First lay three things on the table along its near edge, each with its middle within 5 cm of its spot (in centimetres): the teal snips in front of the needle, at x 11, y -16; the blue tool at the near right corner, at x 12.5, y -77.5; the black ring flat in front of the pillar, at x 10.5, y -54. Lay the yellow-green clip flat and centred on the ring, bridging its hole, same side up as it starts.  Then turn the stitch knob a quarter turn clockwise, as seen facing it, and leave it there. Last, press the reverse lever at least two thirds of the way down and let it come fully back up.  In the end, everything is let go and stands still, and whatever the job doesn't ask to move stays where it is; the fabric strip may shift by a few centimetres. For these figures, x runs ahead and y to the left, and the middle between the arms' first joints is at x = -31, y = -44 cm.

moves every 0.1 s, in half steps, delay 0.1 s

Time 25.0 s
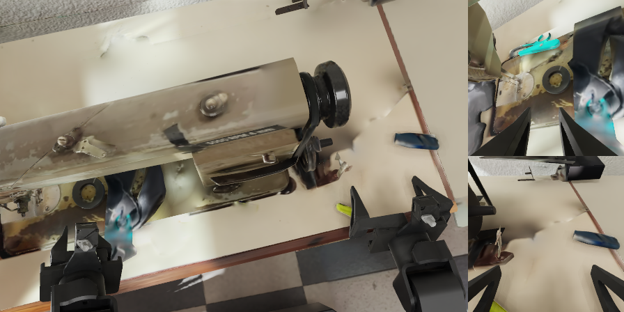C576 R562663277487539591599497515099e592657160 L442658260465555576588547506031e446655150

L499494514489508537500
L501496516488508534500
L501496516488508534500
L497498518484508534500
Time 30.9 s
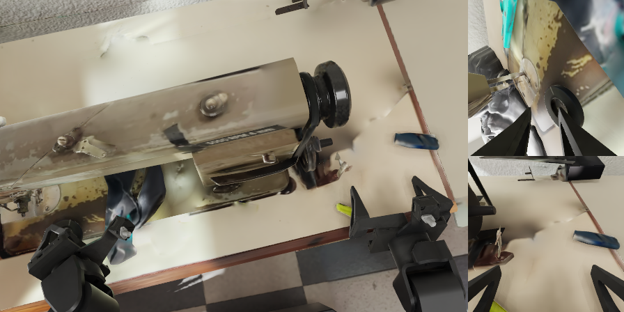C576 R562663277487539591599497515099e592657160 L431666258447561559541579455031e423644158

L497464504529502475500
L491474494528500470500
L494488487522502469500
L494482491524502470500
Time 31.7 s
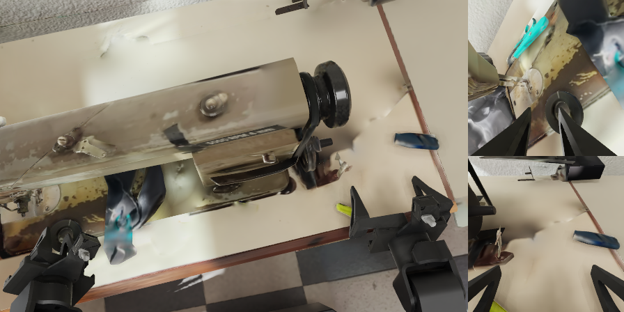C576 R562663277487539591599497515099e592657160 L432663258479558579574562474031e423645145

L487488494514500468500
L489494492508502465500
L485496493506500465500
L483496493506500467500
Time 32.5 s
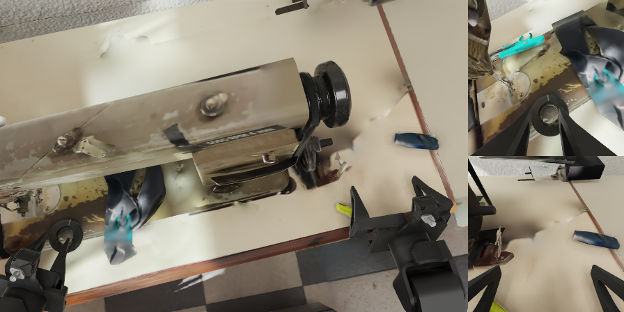C576 R562663277487539591599497515099e592657160 L433664256516554583595516472031e423644139

L482508497495502473500
L486502499498500479500
L484498501499498494500
L491486504
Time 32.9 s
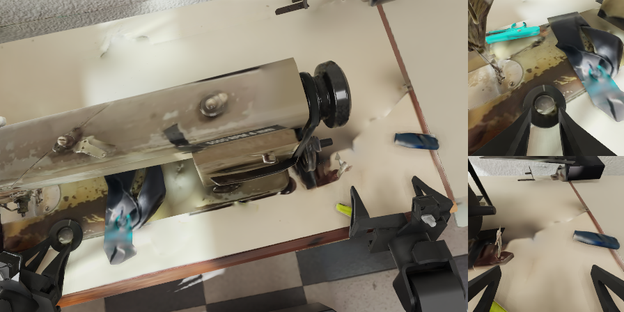C576 R562663277487539591599497515099e592657160 L431669254525554580596500471031e421643138

L495482505
L493480505
L495480505
L495482505
L499486506
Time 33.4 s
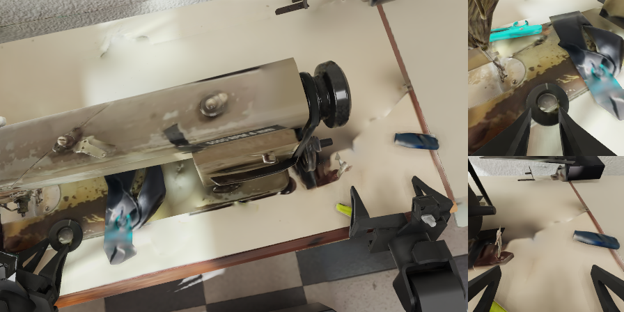C576 R562663277487539591599497515099e592657160 L430668254524554580596500471031e421643138

L502490502
L502494502
hold
hold
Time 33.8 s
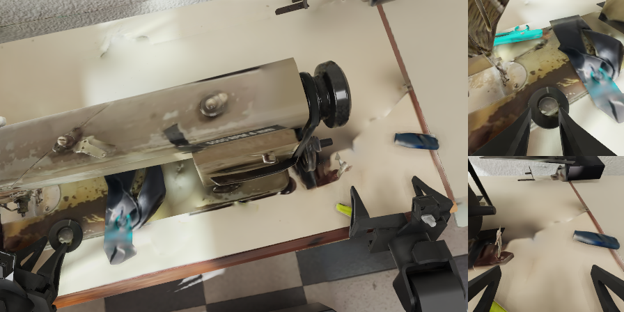C576 R562663277487539591599497515099e592657160 L430667255524554581596501471031e421643139

hold
L504504511500500500534
L511508520500500498534
L511510518500500498520
L512520512
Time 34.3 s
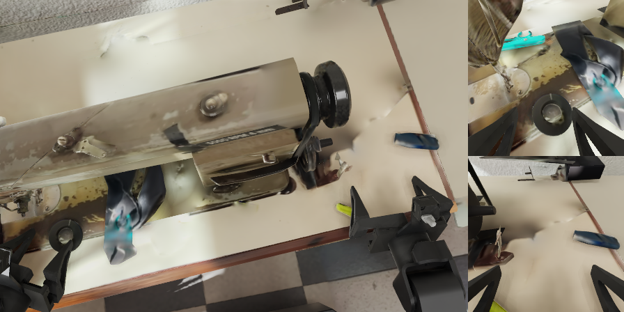C576 R562663277487539591599497515099e592657160 L429664258524552582596502471064e421643141

L519526509
L522522514
L518520511
L513522504
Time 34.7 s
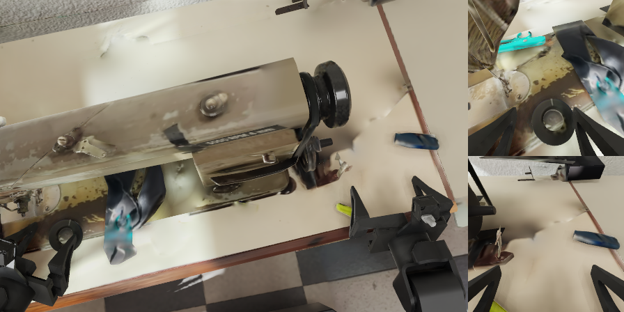C576 R562663277487539591599497515099e592657160 L431666260524552582596502471064e421644143

L511526498
L511528496
L513528494
L513528494
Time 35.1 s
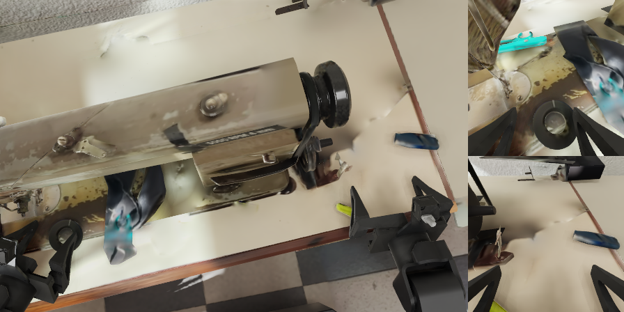C576 R562663277487539591599497515099e592657160 L430667260523552582596502472064e421644143

L513526494
L513524494
L515522495
L515520497
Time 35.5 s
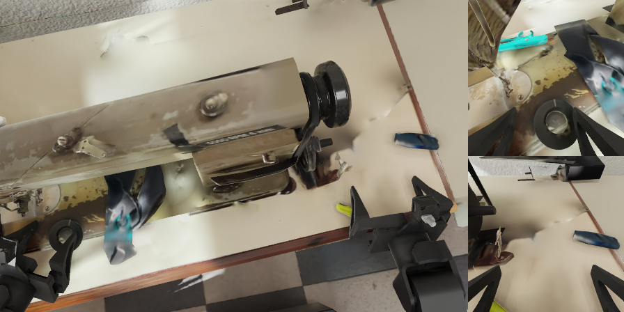C576 R562663277487539591599497515099e592657160 L430667260523552583596502472064e422644143

L515520497
L513514498
L504508499
L502506498
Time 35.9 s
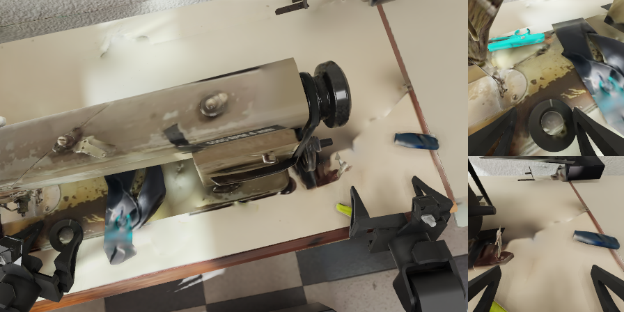C576 R562663277487539591599497515099e592657160 L431669260524552582596501471064e422644143

L502506498
L502506498
L502504498
L502504498
L502504498
L502504498
L502504498
L502504498498500500460
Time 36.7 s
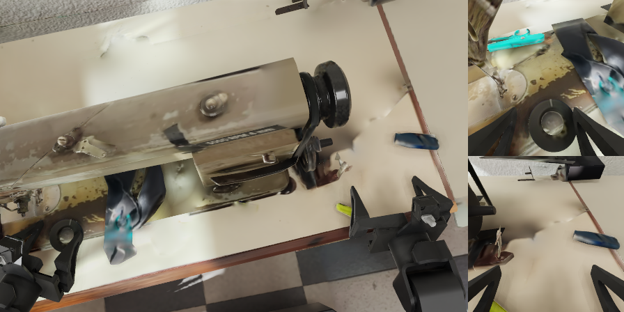C576 R562663277487539591599497515099e592657160 L431669260524552582596501471064e423645143

L502504498498500500460
L496504499500498500460
L488504498500496500471
L491504496498498500487
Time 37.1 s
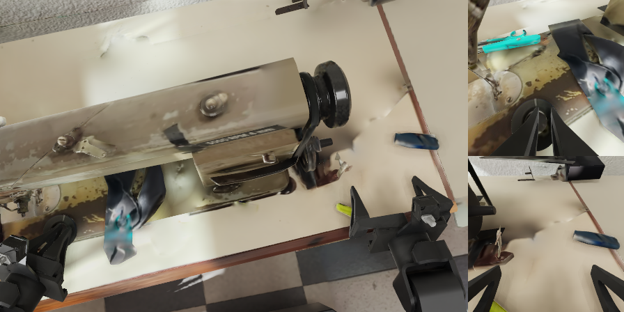C576 R562663277487539591599497515099e592657160 L433669261525551582596501471000e423645144

L492504497
L492504497
L492504497
L492504497
L492504497
L492504497
L492504497
L492504497
L492504497
L491504496
L492504497
L492492497498498500540
L492480497498498500540
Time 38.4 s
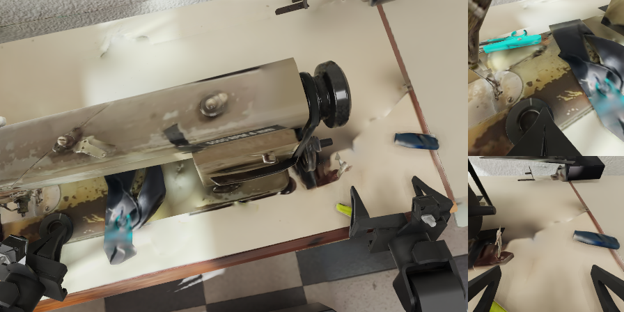C576 R562663277487539591599497515099e592657160 L432669260524552582596501472009e423645144

L485472491500500500540
L478464488504502501540
L474468489506500501537
L469472492506498503523
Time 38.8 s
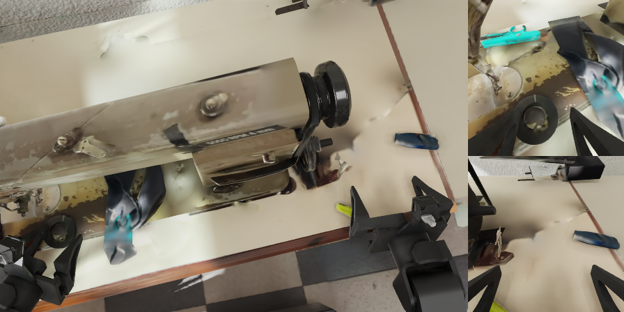C576 R562663277487539591599497515099e592657160 L431668258525554580596499471072e422644143

L475474493506500503508
L481476494506502501500
L475478491
L476478496
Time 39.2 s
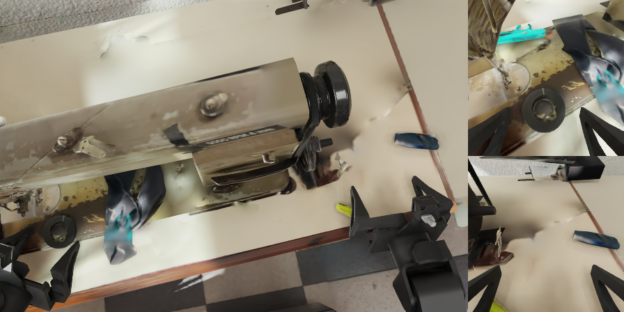C576 R562663277487539591599497515099e592657160 L429667257525554580596499471079e421643141

L482482497
L488482500
L490482500
L490480500
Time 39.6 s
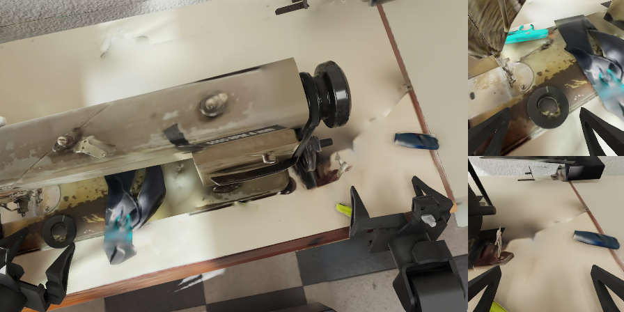C576 R562663277487539591599497515099e592657160 L428667257525554581596499471079e420642141

L492484501
L496490501
L502492500
L502494500
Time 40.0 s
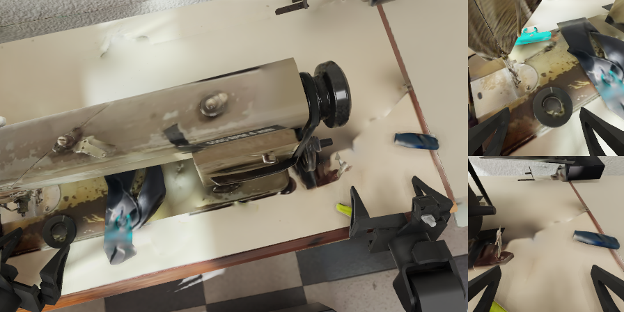C576 R562663277487539591599497515099e592657160 L426666257524553581596500471079e419642140

L500496500
L500498500
hold
L508506512
L513512519
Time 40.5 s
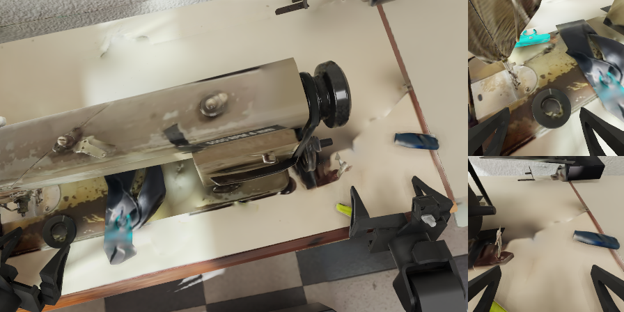C576 R562663277487539591599497515099e592657160 L427665257525552582596500471079e419642141

L515512519
L517514519
L522514522
L524516523
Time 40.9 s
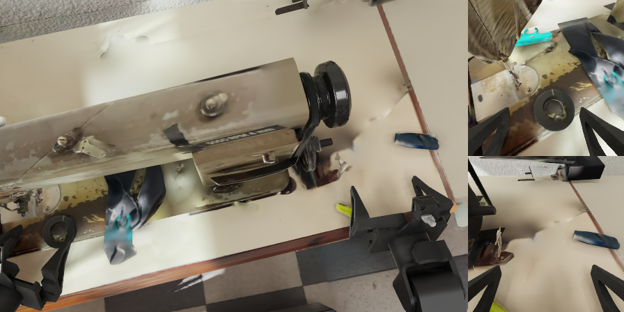C576 R562663277487539591599497515099e592657160 L427666258524553582596501471079e420642142

L519514518
L512514512
L511516508
L511518506
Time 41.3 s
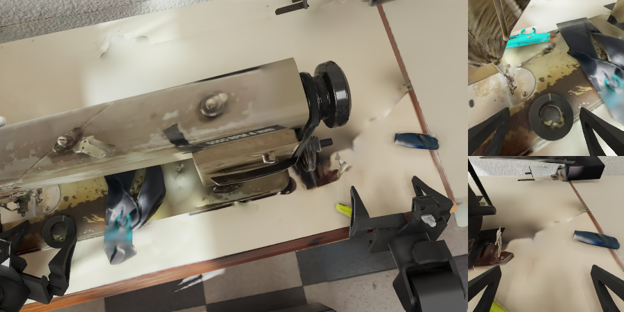C576 R562663277487539591599497515099e592657160 L428668260524553582596501472079e420643143

L511516504
L511516504
L511516504
L511514504
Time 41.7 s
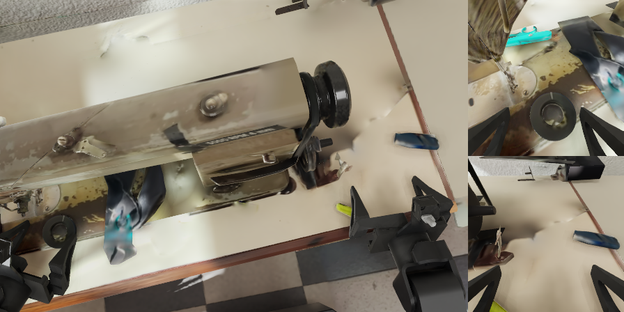C576 R562663277487539591599497515099e592657160 L427669260523552582596501472079e421643143

L513512504
L513512504
L514512503
L511506504
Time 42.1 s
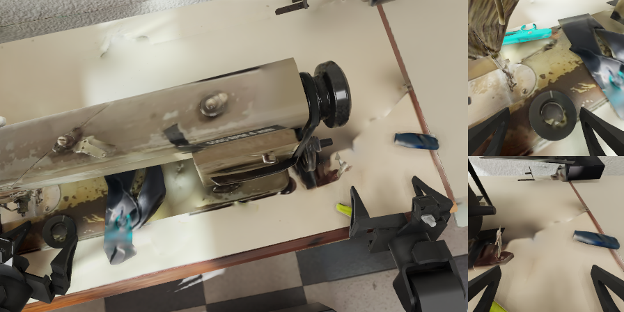C576 R562663277487539591599497515099e592657160 L428670260524553581596500472079e421643143

L506502503
hold
hold
L505500505500498500490
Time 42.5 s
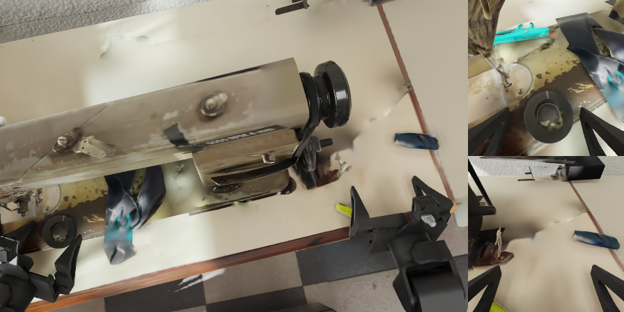C576 R562663277487539591599497515099e592657160 L429671260524553581596500472079e422644144

L509498508500498500489
L509498506500500500494
L506498503
hold
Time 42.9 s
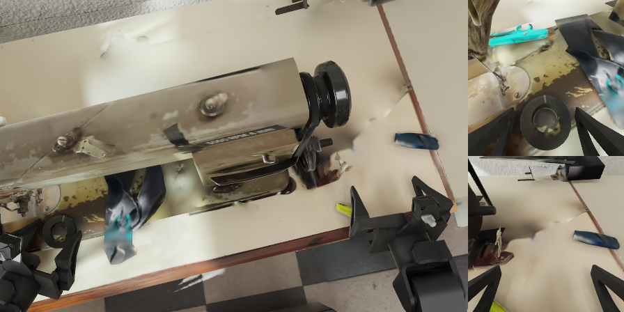C576 R562663277487539591599497515099e592657160 L430671261524553582596500472069e422644145

hold
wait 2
L500498500500500500460
L500498500500500500460
L500498500500500500460
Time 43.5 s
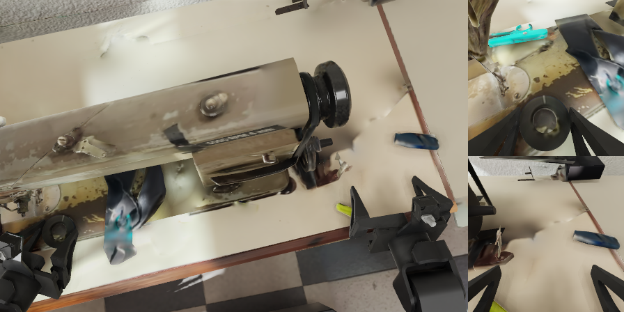C576 R562663277487539591599497515099e592657160 L430671261524553581596500472052e422644145

L500498500500500500460
L500498500500500500460
L500498500500500500460
hold
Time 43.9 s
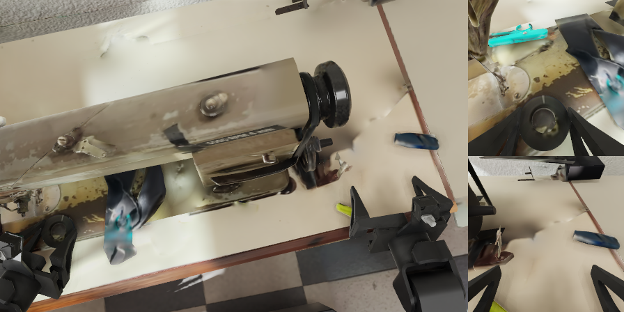C576 R562663277487539591599497515099e592657160 L430671261523553581596500472052e422645145

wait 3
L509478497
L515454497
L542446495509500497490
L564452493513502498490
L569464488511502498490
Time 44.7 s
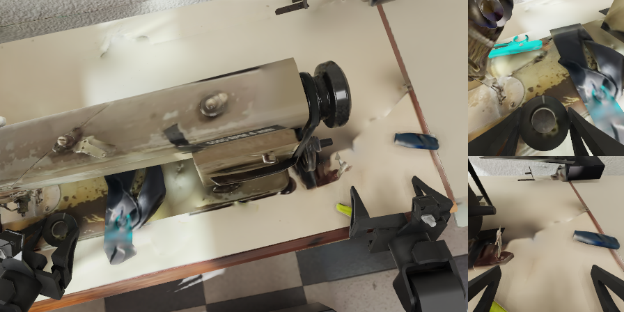C576 R562663277487539591599497515099e592657160 L437662261524551583596501472052e425646145

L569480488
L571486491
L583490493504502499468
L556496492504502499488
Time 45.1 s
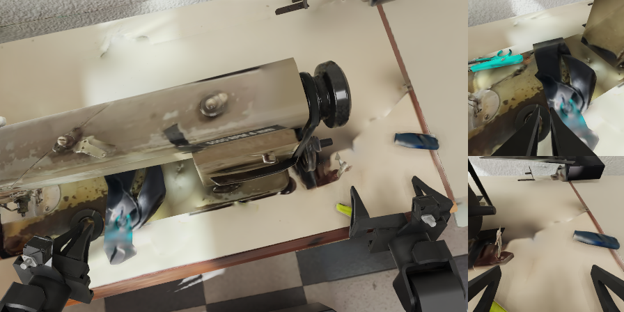C576 R562663277487539591599497515099e592657160 L449659260523549584596502473000e432650144

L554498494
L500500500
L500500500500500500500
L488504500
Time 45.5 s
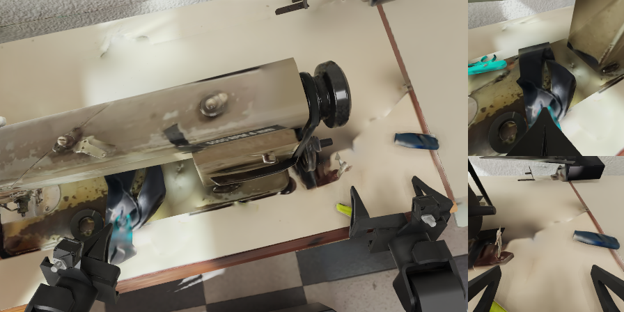C576 R562663277487539591599497515099e592657160 L455658260524548585596502472000e436652144

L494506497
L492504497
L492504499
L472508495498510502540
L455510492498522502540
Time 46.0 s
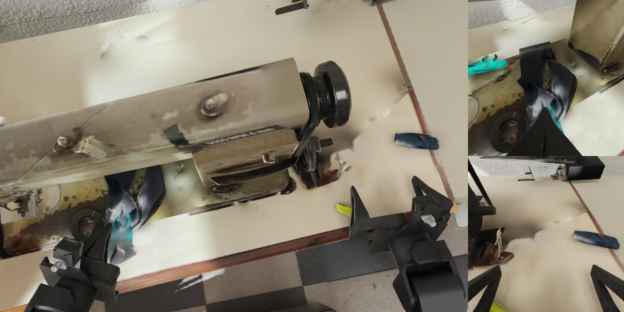C576 R562663277487539591599497515099e592657160 L456658260528547584595500468009e433650144

L423520490493524505540
L415516497493524505540
L437514501495512503530
L449516501495510503515
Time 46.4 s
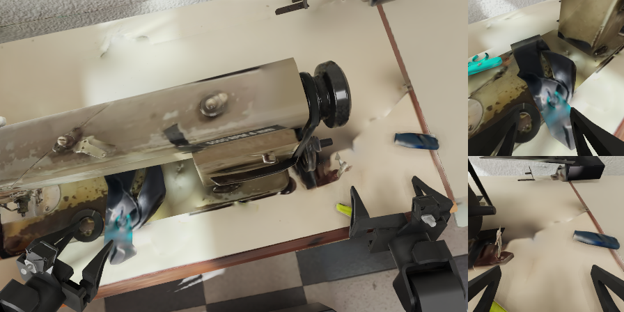C576 R562663277487539591599497515099e592657160 L444661258540551576588502453069e420643145

L464514497496518501500
L455510504496516501500
L453508504495508503500
L469514502495506503500
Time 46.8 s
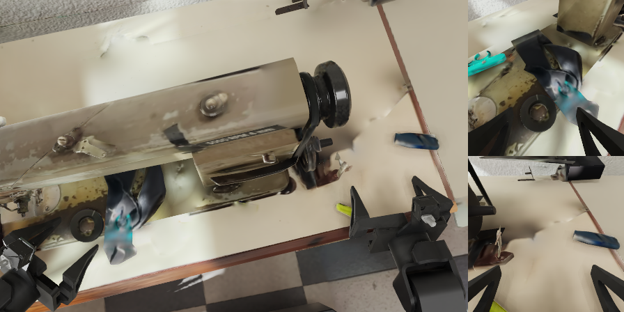C576 R562663277487539591599497515099e592657160 L439662258548552571582501443072e414638148

L486516501498510500500
L481516503498508502500
L473516503495506503500
L475516502495508503500
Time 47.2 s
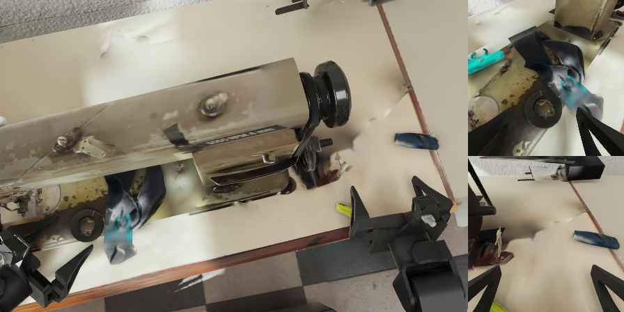C576 R562663277487539591599497515099e592657160 L439664258554551566577500437072e411636152

L477516504497508504500
L479512502
L482506501
L488502498
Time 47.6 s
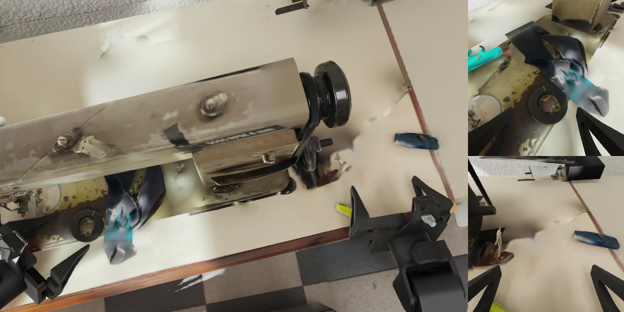C576 R562663277487539591599497515099e592657160 L437666259556552564575500434072e410634154

L488502498
L488502498
L488502498
L490502500
L496500501
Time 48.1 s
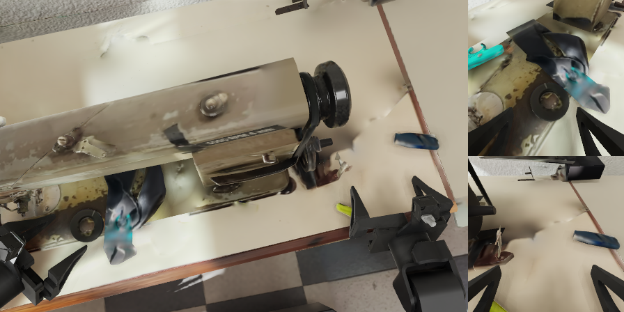C576 R562663277487539591599497515099e592657160 L436666259556553564575500434072e409633154

hold
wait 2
L506506501
L514512503
L519516506
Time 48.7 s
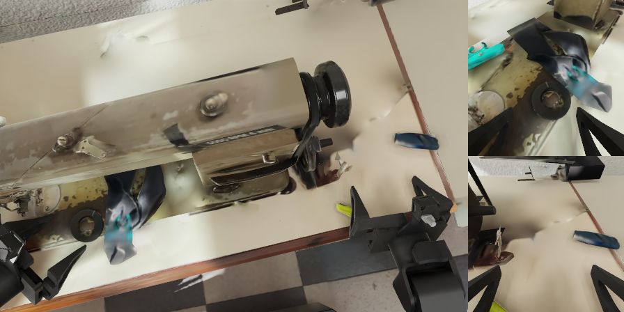C576 R562663277487539591599497515099e592657160 L436667259555554564575502434072e409633154

L523518506
L531516510
L534514512
L525508511
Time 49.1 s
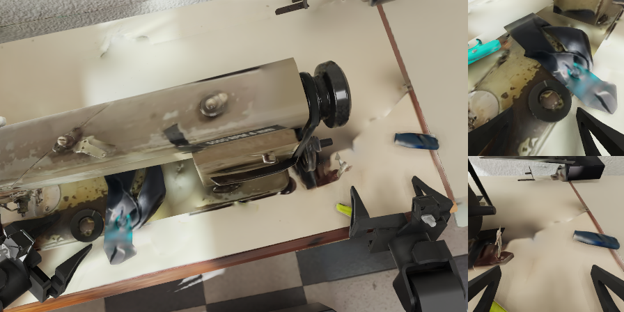C576 R562663277487539591599497515099e592657160 L438670260555554564575502434072e410634155

L518504511
L518502513
L523502516
L526502515
